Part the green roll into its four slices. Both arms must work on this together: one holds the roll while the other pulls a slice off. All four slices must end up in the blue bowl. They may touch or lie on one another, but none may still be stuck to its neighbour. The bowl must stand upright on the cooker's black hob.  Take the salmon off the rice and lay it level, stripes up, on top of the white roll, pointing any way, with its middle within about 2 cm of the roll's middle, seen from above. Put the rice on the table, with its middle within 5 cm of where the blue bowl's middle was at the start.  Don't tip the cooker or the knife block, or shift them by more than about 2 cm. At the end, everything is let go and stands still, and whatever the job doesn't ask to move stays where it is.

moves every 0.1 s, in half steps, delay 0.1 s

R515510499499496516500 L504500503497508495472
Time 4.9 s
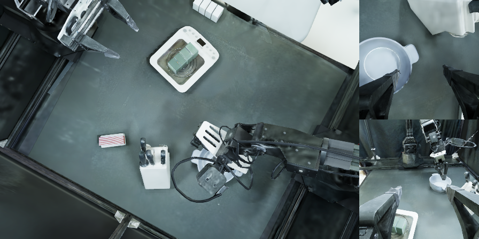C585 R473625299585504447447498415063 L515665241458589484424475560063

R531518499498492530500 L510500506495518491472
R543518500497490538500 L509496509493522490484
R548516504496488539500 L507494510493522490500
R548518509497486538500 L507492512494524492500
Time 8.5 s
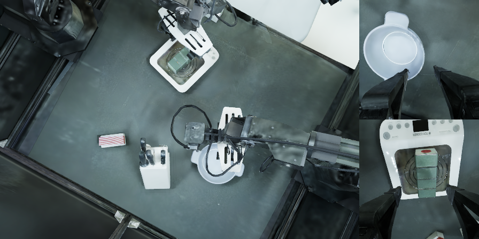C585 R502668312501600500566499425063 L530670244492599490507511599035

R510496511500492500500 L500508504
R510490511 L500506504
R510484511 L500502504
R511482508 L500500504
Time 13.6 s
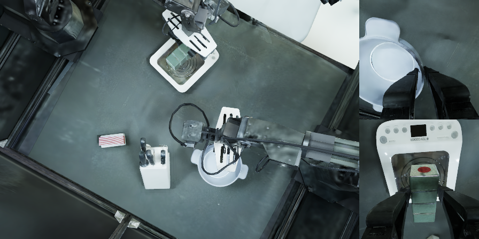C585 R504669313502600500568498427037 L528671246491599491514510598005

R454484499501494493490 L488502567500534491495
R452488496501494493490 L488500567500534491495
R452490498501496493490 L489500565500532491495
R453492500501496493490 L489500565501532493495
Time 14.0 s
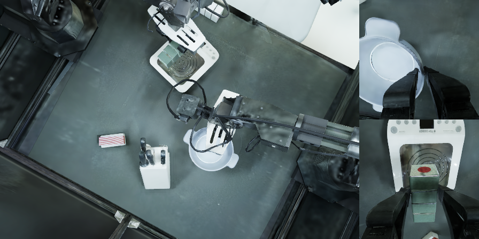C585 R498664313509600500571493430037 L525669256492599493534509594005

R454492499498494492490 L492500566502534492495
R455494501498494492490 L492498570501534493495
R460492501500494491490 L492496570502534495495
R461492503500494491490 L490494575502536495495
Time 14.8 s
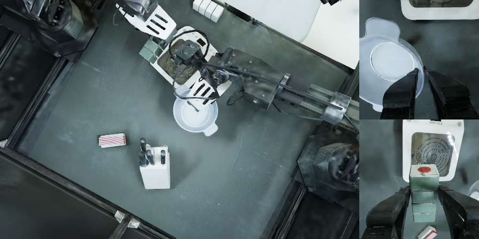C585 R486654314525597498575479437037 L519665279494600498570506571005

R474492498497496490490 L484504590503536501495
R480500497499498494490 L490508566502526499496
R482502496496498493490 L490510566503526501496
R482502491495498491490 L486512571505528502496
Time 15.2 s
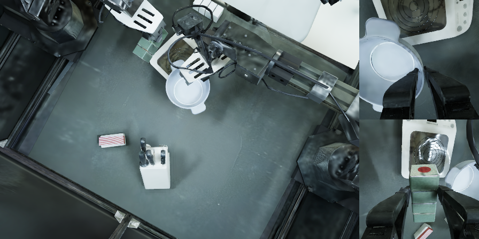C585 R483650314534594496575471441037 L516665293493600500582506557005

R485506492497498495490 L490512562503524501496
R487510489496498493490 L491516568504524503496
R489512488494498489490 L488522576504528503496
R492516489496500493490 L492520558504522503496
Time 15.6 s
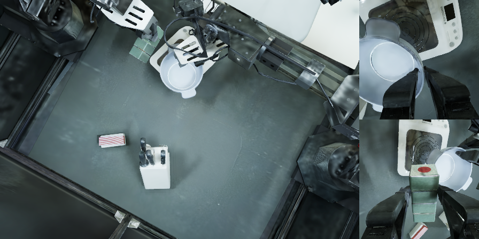C585 R481647313542591493574462444037 L512666303491600503590506544005

R499532485493500488490 L492526558504520503496
R506546481490498481490 L489532565505522504496
R509556479489500479490 L491542548504516503496
R510560481491504480490 L502544529503510501496
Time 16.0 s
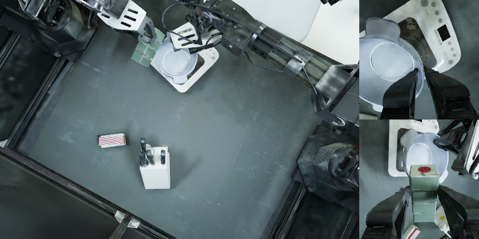C585 R482649310553584488570449449037 L510671312490599505594508532005

R505550488497504490490 L503528514
R499536494 L504518507
R495528498503504505490 L508516502
R495526498504504507490 L508512502
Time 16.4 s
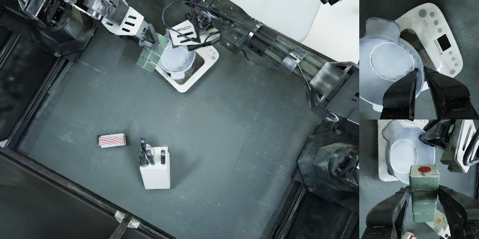C585 R484653309560578485564441451037 L509674315488599507595509530005

R493526499504502507490 L508510502
R494526501504502507490 L508510502
R496520500 L508510502
R497512499 L507508501
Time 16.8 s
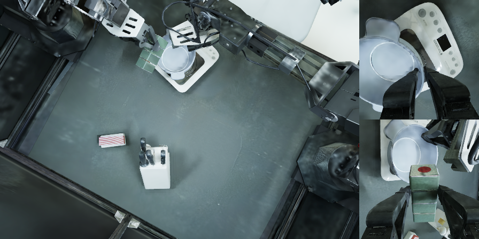C585 R483655309559580485565443450037 L509675315489599507595509530005

R500506500 L504502503500500500521
L503502501500500500521
L503500501500500500515
hold
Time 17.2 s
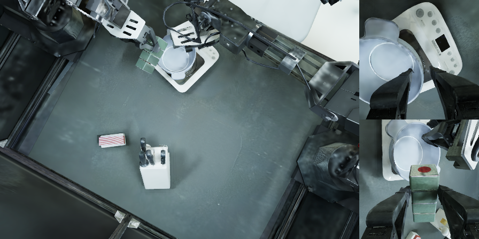C585 R483656308558580485565444449037 L510676315489599507595508530024

hold
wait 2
R499498498498500496490 L501470497
R502498499 L504438495
R502496499497498495490 L505414497
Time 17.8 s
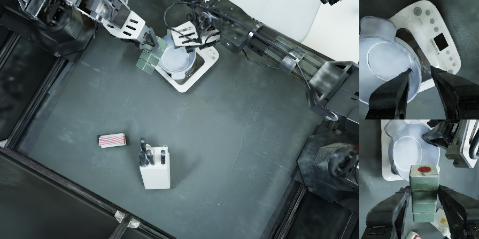C585 R483656308558580485565443449037 L511675314491599505595507529024

R504494498496498493490 L494392501497506515530
R503494496495500491490 L484386499492512527530
R500498496496502493490 L486416503494512523517
R500496496497502495490 L481428503492512527500
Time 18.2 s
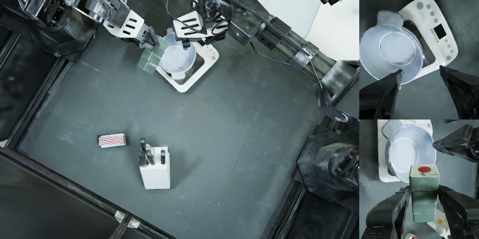C585 R484655308561577483563440451037 L511663313485599501596514525053

R500496496497500495490 L472434499487514532500
R500496496496500493490 L468430499483518536500
R501496493496502493490 L466428504481520537500
R500496491496502493490 L467430506481518537500
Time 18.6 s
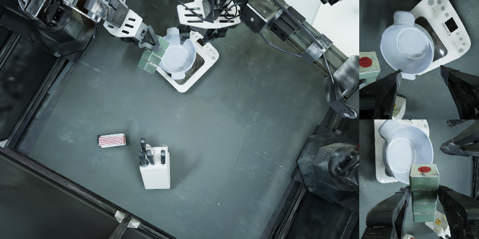C585 R484655308564575482561437452037 L508657313470595492594531513054

R498496492496502493490 L467432506484518538500
R498496492496502493490 L466432504484518538500
R498496492496502493490 L468434503481518537500
R498496492494504494490 L467444502478518536500
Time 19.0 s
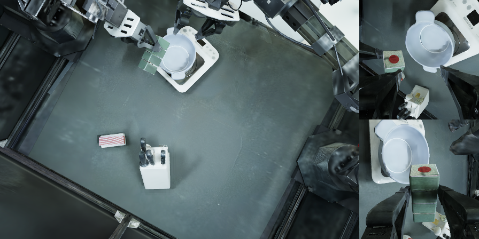C585 R485654307567572481558433454037 L502649314450586485587550498054

R500494491496504493490 L464448501478518535500
R499496494497502495490 L465464498485514526500
R500496496 L468480494491508518500
R498498496498502496490 L470490491495504512500
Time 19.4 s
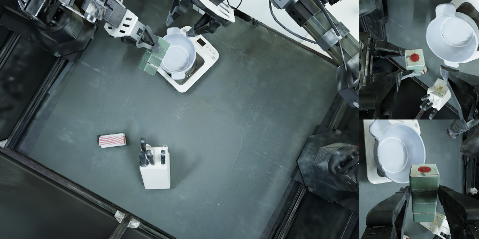C585 R485653307569569479555430454037 L497644315435574482576562483054

R497500495 L475496491496502509500
R497498495 L476502488495500507500
R498500496497500499490 L475506486494500506500
R498500496496502497490 L474510485496500505500
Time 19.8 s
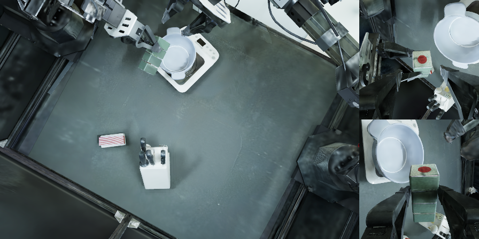C585 R485652306570568478554429455037 L495643316431571483573566479054

L472508485496500505500
L476506485496498505500
L483502484
L486496487
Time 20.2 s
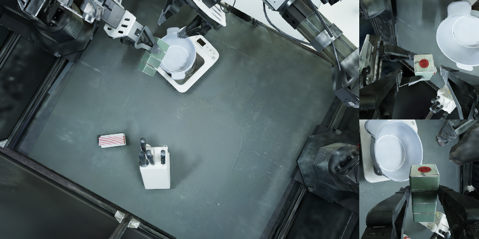C585 R484652306570567476553428455037 L492645315430569482571566477054

L487496489
L489498488
L489498488
L490498489
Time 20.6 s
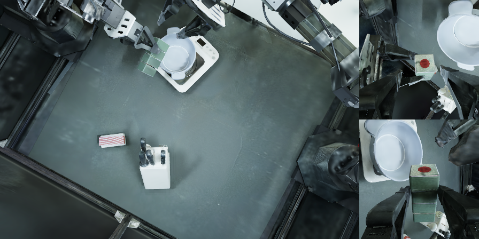C585 R484652305570567476553428455037 L492644315430569482571567477054

L494500492
L495498496
hold
hold
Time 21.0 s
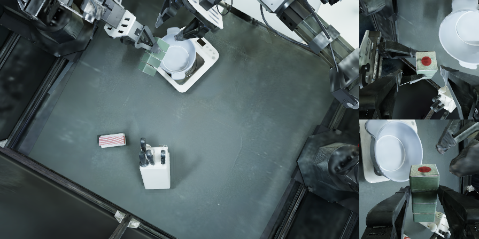C585 R485652306570567476553428455037 L491644314430568481571567477054

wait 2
L491518491
L482534483499502498500
L477542478
L474538477
L481526485
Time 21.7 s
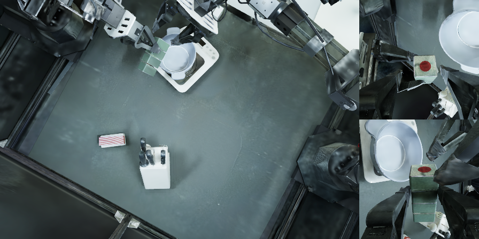C585 R485652306570567476553428455037 L488648312429568481571567477054

L489518492
L495512496
L499508498
L501504497
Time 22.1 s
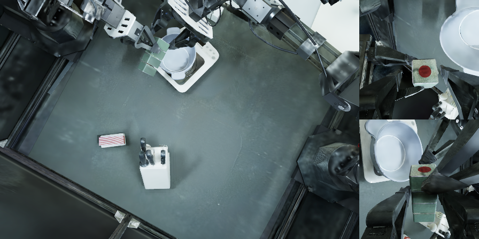C585 R485652306570567476553428455037 L486651311430568481571567477054

hold
L501502497498500501460
L501504497497500499460
L500500496499500498460
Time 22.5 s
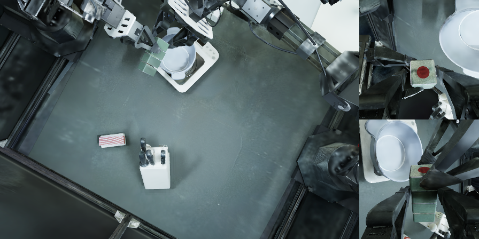C585 R485652306570567476553428455037 L486652311430568481571567477038

L499498498500500500464
L499500498500500500464
L499500498500500500464
L504498507
L509496513
L512496519
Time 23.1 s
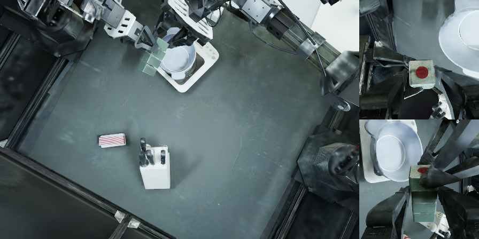C585 R485652306570567476553428455037 L486652311430568481571566477036

L513496525
L514494527
L517492532
L519490535
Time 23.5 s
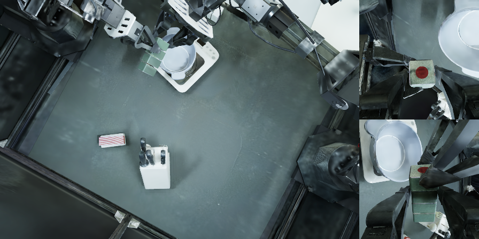C585 R485652306570567476553428455037 L486652310430569479572566478036

L522490541
L522490541
L521492539503506501490
R498498496 L520492537503506501490
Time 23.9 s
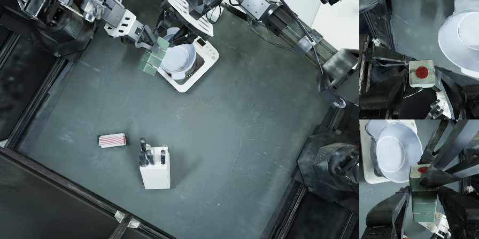C585 R485652306571567476553428455037 L486652311431569478572566478036

L520492537503506501490
L520492537503508501490
L520490534501508502490
L520490533501506502490
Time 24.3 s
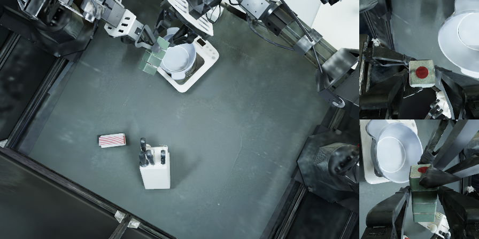C585 R485652306571567477553428455037 L486651311431569477572566478036

R500500496 L519490531501506502490
L510496519
L488502486
L475500466500492500490
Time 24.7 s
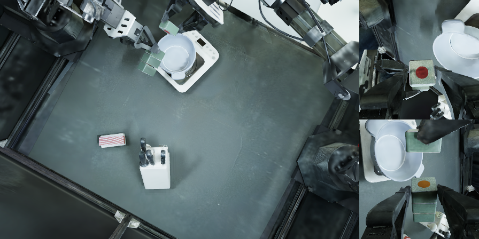C585 R484652306570567476553428455037 L492650320429568483570566474036

L478500471500494500490
L488502481
R503496501 L498502496
L504502503
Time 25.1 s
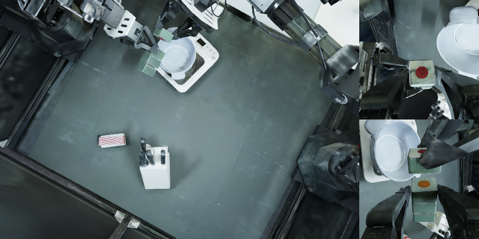C585 R484652306570567476553428455037 L489650316430568480571566477036

L504502503
L504502503
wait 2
R498500496500500500490 L501506502497506486490
R498500492499498503490 L499510503497512472490
R497500490497498504490 L500510504499516464490
R495500487497500506490 L495512496501516463490
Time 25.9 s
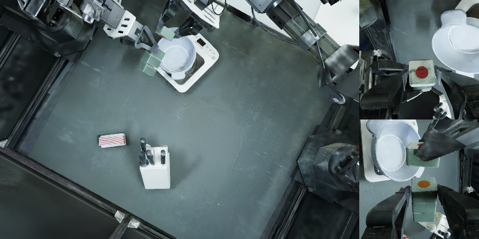C585 R484653305570567477555428456037 L490651317436575483576558470036

R495498487496500505490 L496512493501516463490
R497496486496500505490 L499510494501518463490
R497496486496500505490 L503508494501518463490
R497496486496500505490 L506510490502520465490
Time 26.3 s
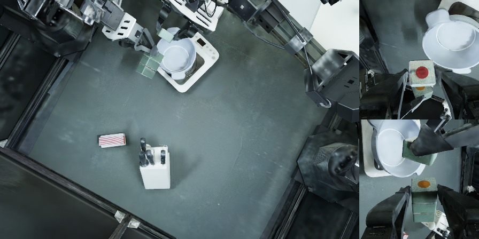C585 R483653304568569476557429458037 L490653317453587489582539459037

R495498487496500505490 L508510489504522464490
R496496484 L510510488504522464490
R496496484497500504490 L510512485505522466490
R496496484496500505490 L513512486505524466490
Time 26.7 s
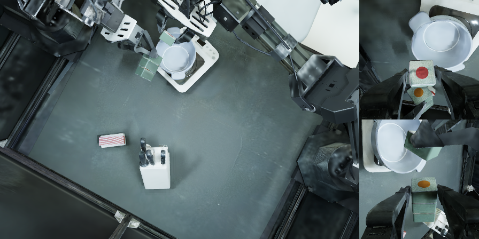C585 R483653302566571475560430460037 L492655315471596495581522446037

R497496486496498505490 L512518485507524467490
R497496486496498505490 L514526484507526467490
R493496483497500506490 L512546485508524468490
R493496483497500506490 L509566486507524471490
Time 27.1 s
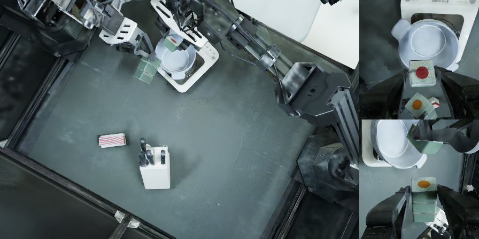C585 R482653300564572474562431462037 L495659313489599500574508434037

R494496485496500505490 L505578493506514481490
R497496486 L504588495503506489490
R499494489496500502490 L504576498502502495490
R500496491 L504552498
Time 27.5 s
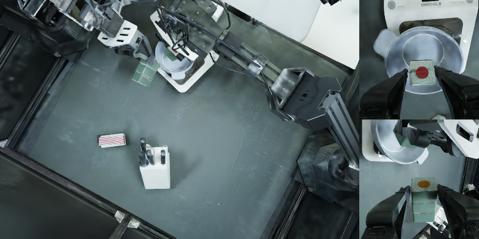C585 R481654299562574473564433463037 L495672311499600502570502428037

R499496494 L502522499
R499496494
R500494496 L500490500
R500494496 L500490500
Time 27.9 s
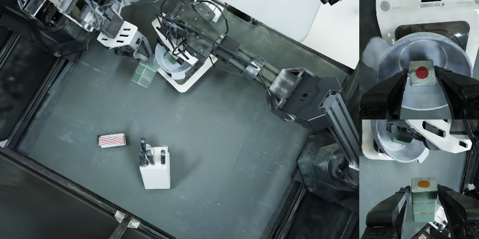C585 R481654298561574473565433464037 L496678311500600502569502428037

R501496497 L500492500
R500498496 L501492502
L500492500502500499515
L500492500502500499515
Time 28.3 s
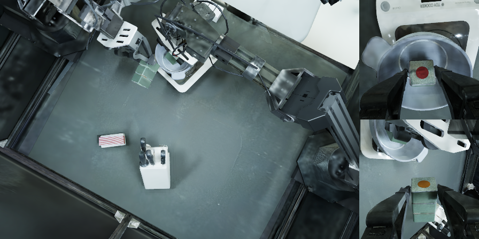C585 R481653298561574472565433464037 L496678311500600503569502428037

L499494498500500500512
L498494501
L498494501
L496494500
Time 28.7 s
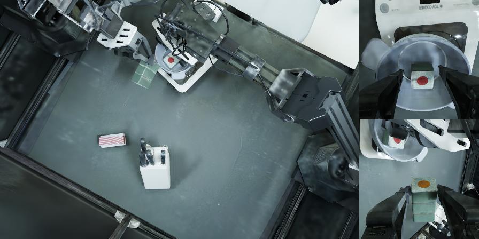C585 R481653298561574472565433464037 L496678311501600503569501428050

L496494500
R501498502 L498466501
R502498504500498500490 L498438501
R502498504 L499422498
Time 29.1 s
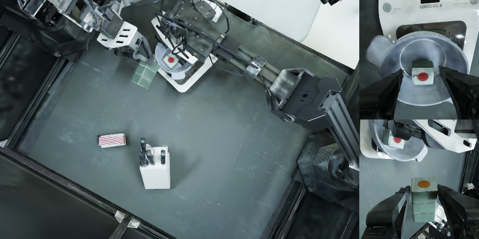C585 R481653298561574472565433464037 L496674311500600503569502428050

R502500504 L499448498
R503500505500496500490 L503458496500498500505
R504500507 L505456493503494501505
R503500505 L508452494503494501500
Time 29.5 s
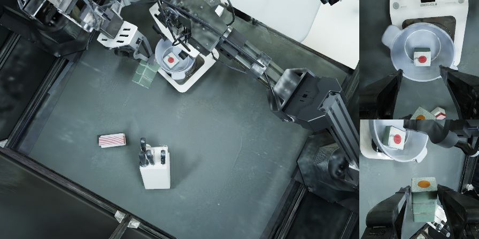C585 R481653298562574473565433465037 L496661311499600504569504428053

R503502505501498502490 L505442493506492506500
R504500507 L506440494507490510500
R504502507499496503490 L506452494510488511500
R505504509 L507468492509488509500
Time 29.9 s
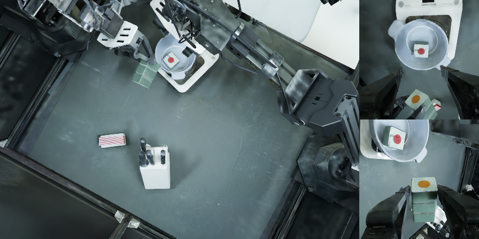C585 R481653298562574473566433466037 L497649310492599509572512432054

R506504511501494502490 L505480493509488509500
R507502510 L506486490509488509500
R507502510 L503492489510488511500
R507500510500496500490 L504496486510486511500
